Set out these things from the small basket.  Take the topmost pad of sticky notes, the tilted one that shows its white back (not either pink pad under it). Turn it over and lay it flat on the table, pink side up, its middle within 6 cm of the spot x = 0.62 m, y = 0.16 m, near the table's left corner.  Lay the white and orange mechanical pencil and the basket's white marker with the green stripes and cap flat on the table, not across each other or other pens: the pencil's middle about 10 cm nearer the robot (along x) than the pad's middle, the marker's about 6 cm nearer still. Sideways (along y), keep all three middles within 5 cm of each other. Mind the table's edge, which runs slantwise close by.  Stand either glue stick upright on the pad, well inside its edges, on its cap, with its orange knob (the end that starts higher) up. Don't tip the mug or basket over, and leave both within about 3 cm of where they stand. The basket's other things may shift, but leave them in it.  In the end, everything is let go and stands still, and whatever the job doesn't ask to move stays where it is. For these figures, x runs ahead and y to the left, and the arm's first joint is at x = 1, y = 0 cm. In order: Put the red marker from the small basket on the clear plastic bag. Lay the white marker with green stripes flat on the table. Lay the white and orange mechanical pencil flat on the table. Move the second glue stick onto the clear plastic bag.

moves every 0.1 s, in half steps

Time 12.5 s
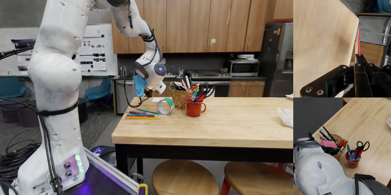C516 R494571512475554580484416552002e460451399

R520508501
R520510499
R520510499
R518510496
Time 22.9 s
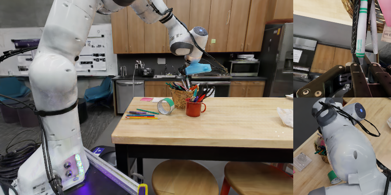C516 R563543499502572569401510492012e471455394

R498498500500500502488
hold
hold
hold
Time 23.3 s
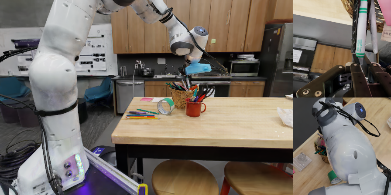C516 R563543500501572569401510492012e471455394

hold
R498488508
R496474518
R491452534
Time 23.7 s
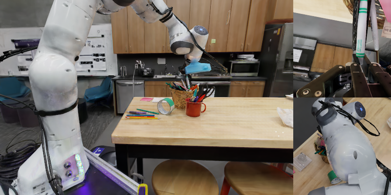C516 R563541501501571570401509492012e470455394

R489434544
R485414554
R482400558
R485408548
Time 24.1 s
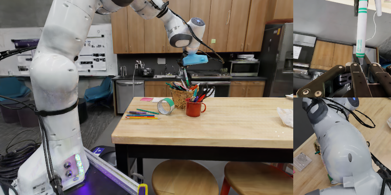C516 R561528510500571571401509492012e469455396

R491424534
R498456514
R504482500
R504498492
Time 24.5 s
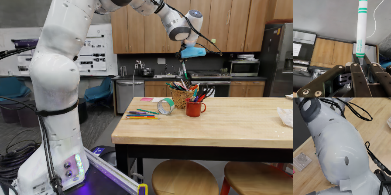C516 R560520514500571571401509492012e467454396

R504504490
R502504492
R502504494
R502502494
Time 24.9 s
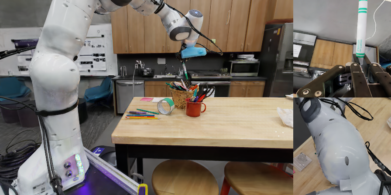C516 R560521514501571570401509492012e467454396

R500502496
hold
hold
hold
R498500498490494498490
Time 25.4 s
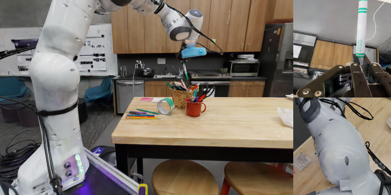C516 R560521513501573569401510491012e467454397

R494500496478490497490
R468500493462482495490
R446502493452478495490
R406506491448476493490
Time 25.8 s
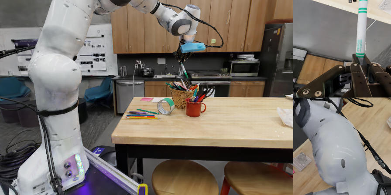C516 R556522510497583555402509481012e467454397

R376508487446476491490
R355508478452478491490
R341506468458480491490
R337516458464482493490
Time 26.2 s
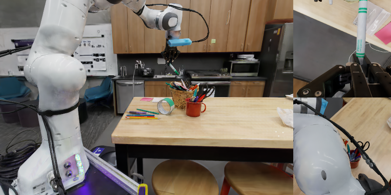C516 R534524509497596528406507466012e458451399

R333526447466484493490
R337544446468486493490
R337558446470486493490
R343576450474486495490
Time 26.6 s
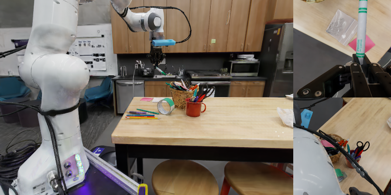C516 R511530504499599510409504459012e449446396

R347590452478486495490
R359602456482488496490
R371612462486490494490
R379618467488490494490
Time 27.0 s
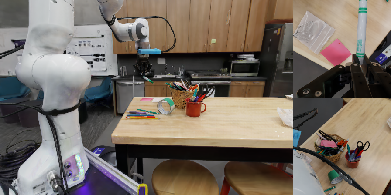C516 R492543499501600499411500454012e444444394

R385620469490490494490
R399622475492492496490
R411622480494494496490
R440624490
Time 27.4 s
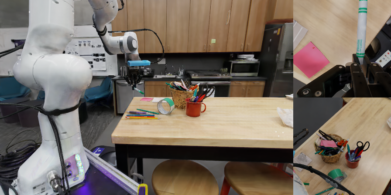C516 R476563494504600491413499451012e442445397

R462624497
R480604503
R490584506
R492562510
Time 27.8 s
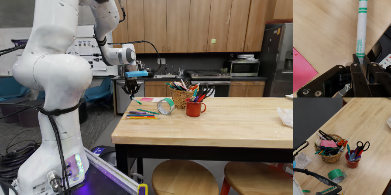C516 R473578492505599490413499451012e443448402

R492546510
R494530510
R494518508
R494510508
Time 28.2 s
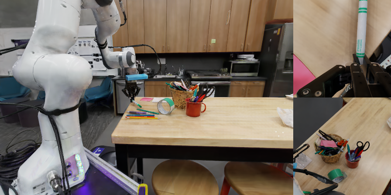C516 R473582493505599490413499451012e444449405

R494508508
R494508508504498500514
R494508508504498500511
R492508504504498500511
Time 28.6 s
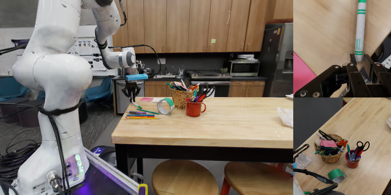C516 R473582493505599491413500450022e444449405

R492506502
R494504500
R496502500
hold
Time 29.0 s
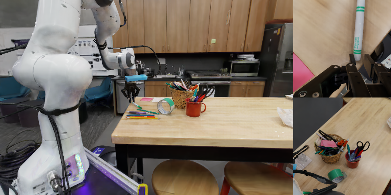C516 R472583494505600492414500450023e444449405

hold
hold
hold
hold
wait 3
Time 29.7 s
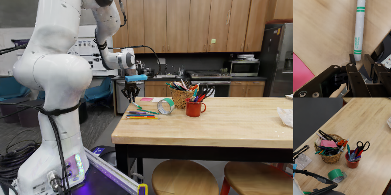C516 R472583494505600492414500450023e444449404

hold
R500480500
R500460500
R506420496502512502500
R512386492504524502500
R527368481512558506500
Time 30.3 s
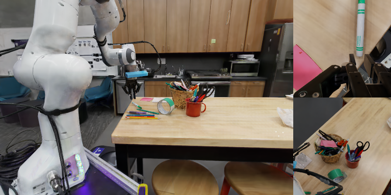C516 R475575494505600495410502456023e443447400

R533364473520588511500
R543378463524608515500
R547394453526618515500
R558410444528624515500
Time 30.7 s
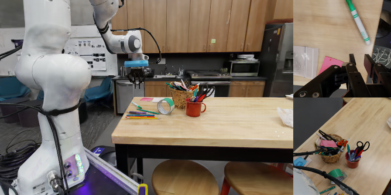C516 R484557492502600506400502509023e440441389

R568416442530626513500
R590426434532622509500
R606430429530616505500
R620442423528604501500
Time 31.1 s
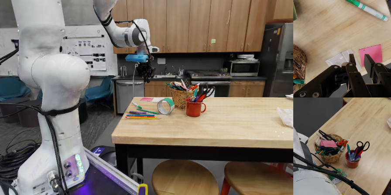C516 R501546483509598518424494565023e438438378

R628450421524594499500
R634462420518582494500
R638468420514574492500
R640474422512568492500
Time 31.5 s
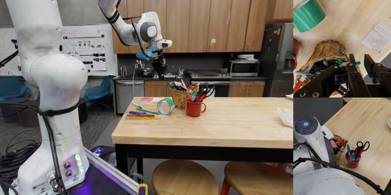C516 R523540472521595522458489590023e438437373

R642474424512566490500
R646474428512564490500
R652474432510564490500
R644478442510560492500
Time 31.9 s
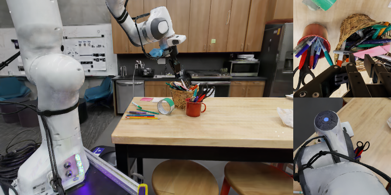C516 R544535459534592518489484598023e441437373

R637482452508554492500
R609490469506542494500
R585494480504532496500
R554498493502520498500
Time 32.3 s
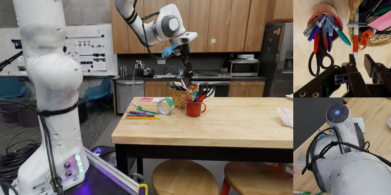C516 R559534452540591514510481598023e445438375

R532498501502510500500
R520498505
R514498502
R514498502
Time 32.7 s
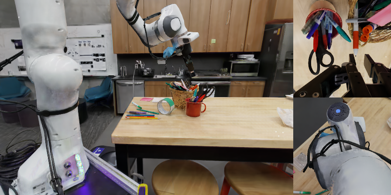C516 R561533452541590513512480597023e446438376

R512500502
R510500502
R506502504
R502502504
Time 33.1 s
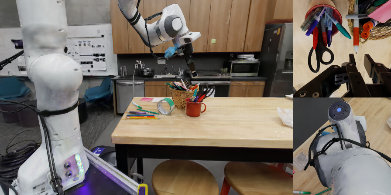C516 R563533452541590513513480597023e447439376

R498502504
R494500504
R494500502
R494500500
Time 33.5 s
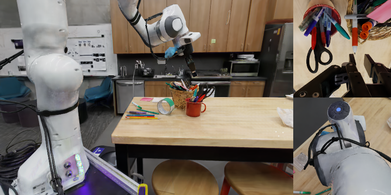C516 R563534453541590513513480597023e447439377

R494500498
R496498498
R496498498
hold
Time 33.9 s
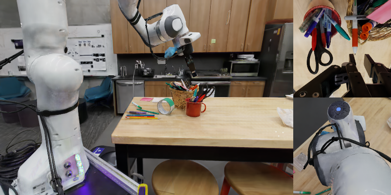C516 R563534453541590513513480597023e448439377

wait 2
R506514502
R514532504
R526556509
R538576515
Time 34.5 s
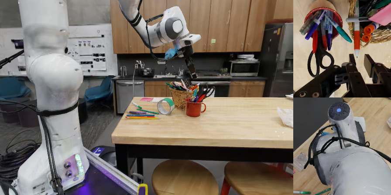C516 R563537452540591512514481597023e449440378

R542576517
R542568517
R538552515
R534540515
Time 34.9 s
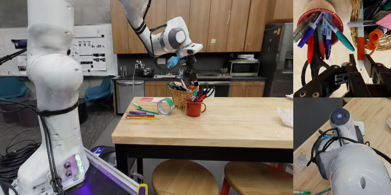C516 R566546454539591512514482597023e454442383

R528524511
R522512509
R518506506
R516502504
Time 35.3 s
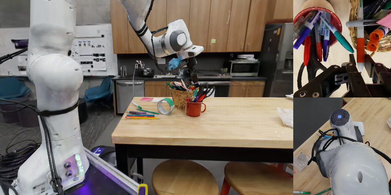C516 R568549455539591512514482597023e456444385

R516504504
R514504502
R512506502
R510506500
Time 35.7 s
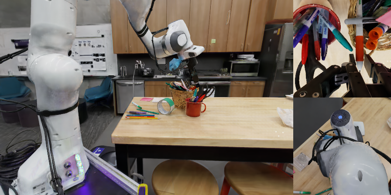C516 R569549455540591513514480597023e456444385

R506504500
hold
hold
R496498504
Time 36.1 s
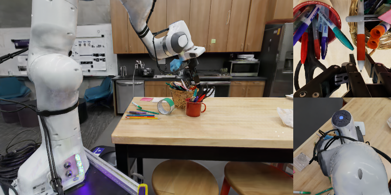C516 R570550455541590513513480597023e457444386

R496498502
R496498502
hold
hold
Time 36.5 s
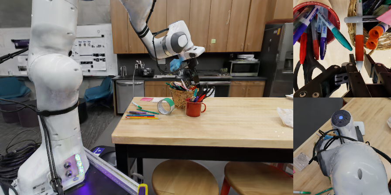C516 R570549455541590513513480597023e457444386

hold
R498498498500500500477
R498498498500500500477
R498498498500500500481
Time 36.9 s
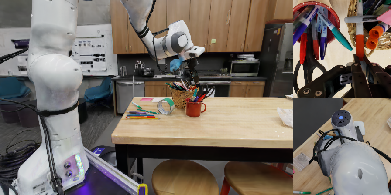C516 R570549455541590513513480597010e457444385

R498498498500500500490
R498498498500500500490
R498500498500500500490
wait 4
R508486494
R520474491
R538454485
R550440483
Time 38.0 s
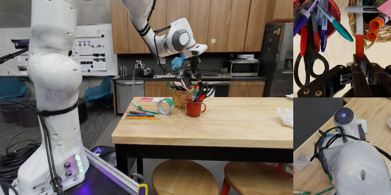C516 R572547454541590514513479597010e457444385

R563424480
R571412478
R560420484
R550434489
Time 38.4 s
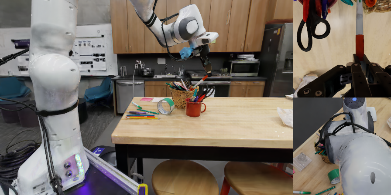C516 R583533449542590514513479597010e458444383

R528462499
R514486504
R506502506
R504508506
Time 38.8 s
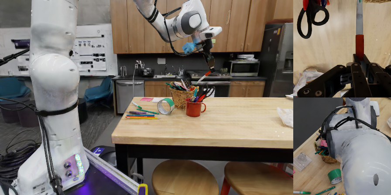C516 R585529449542590514513479597010e458444383

R504508504
R506506504
R508506502
R506504502
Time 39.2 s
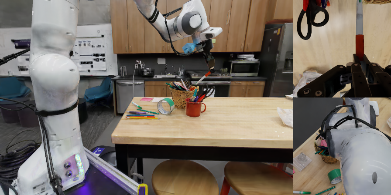C516 R585530450541590513513480597010e459444384

R504502500
hold
hold
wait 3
R482496504500504506490
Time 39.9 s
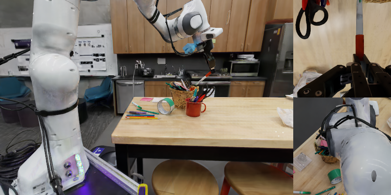C516 R586530450540591513513480597010e460445384

R468492509502510512490
R433484524503524522490
R403476535505536532490
R365476550507546540490
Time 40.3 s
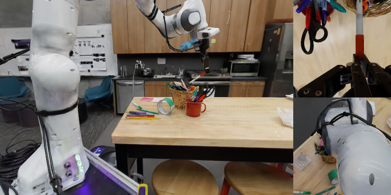C516 R577530453529595510525482595010e458444384

R342478558509552544490
R332494557509554544490
R330510553509554544490
R335534548509550538490
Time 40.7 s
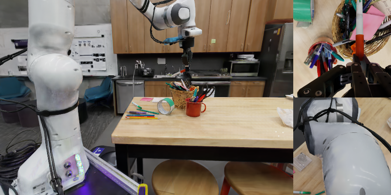C516 R553529463508599510551487585010e454443384

R337554544509546534490
R339574536509542528490
R341586532509538526490
R345592532509536520490
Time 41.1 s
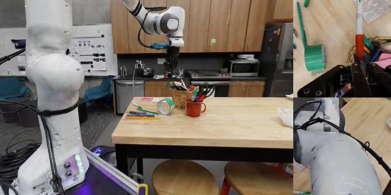C516 R530539472492599515566494575010e450441384

R349594530510534518490
R351596530510534516490
R353594530510534514490
R365598524510532512490
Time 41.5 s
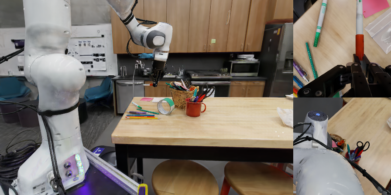C516 R510553479484596521575498566010e447441385

R377602519508530512490
R414610508504524506490
R448620499502520502490
R478608493500514500490
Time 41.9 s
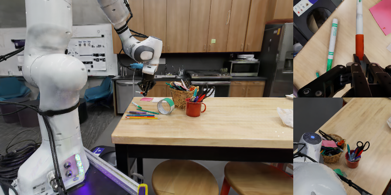C516 R493570483480594527581501558010e447442389

R494594492498510498490
R504572492498506496490
R504554496500504496490
R502532498
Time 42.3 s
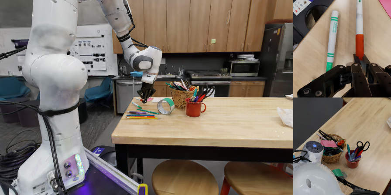C516 R493580483480594526582502556010e450445394

R502518498
R504508498
R504504498
R504504498500504496520
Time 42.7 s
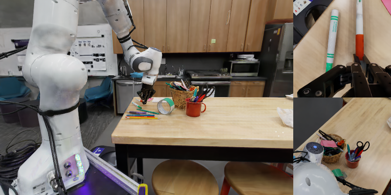C516 R493581483479594527582502557010e451446395

R504506498500504496520
R502506498500502496519
R498506496500502498510
R496506496
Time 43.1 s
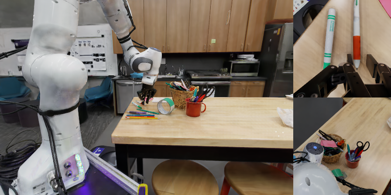C516 R494582483481594527583500556030e451446395

R496504496
R496502496
R498500498
hold
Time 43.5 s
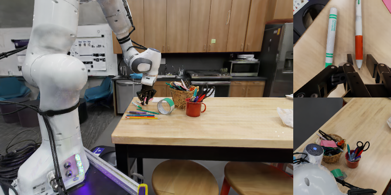C516 R493582483481594527583500556030e450446395

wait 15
R500480500
R500464500
R504426496500498498500
R506398490498496496500
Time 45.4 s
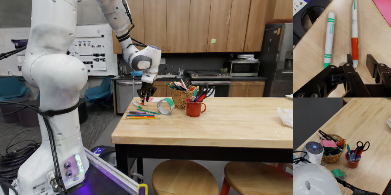C516 R494577484482594529583498556030e448444392

R523372479498490488500
R539358471499484480500
R555356459499476472500
R565358452499472466500
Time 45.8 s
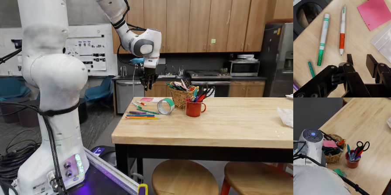C516 R501556482491595531577487562030e442439381

R581372446501468462500
R594382441501464458500
R614412431503462458500
R628436423503462456500
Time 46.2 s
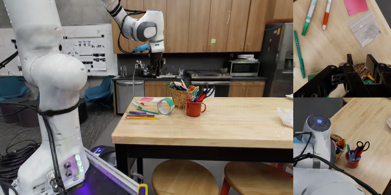C516 R515536476505593535562469572030e437436371

R644472422505464458500
R652500422507464458500
R650528428507466462500
R650546434509468464500
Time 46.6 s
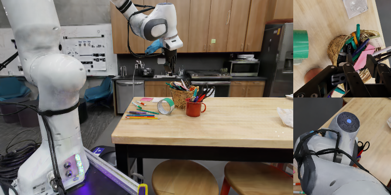C516 R537533464517588543542453578030e438436369

R640554446507472468500
R631558454507474472500
R607546469503480478500
R591534482500484482500
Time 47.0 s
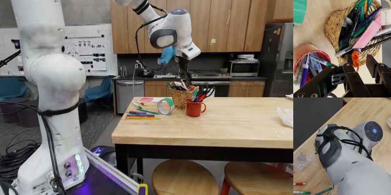C516 R552540455523583550528445579030e444438374

R564522496498488486500
R542514505498492490500
R530510507498494494500
R524508505496496496500
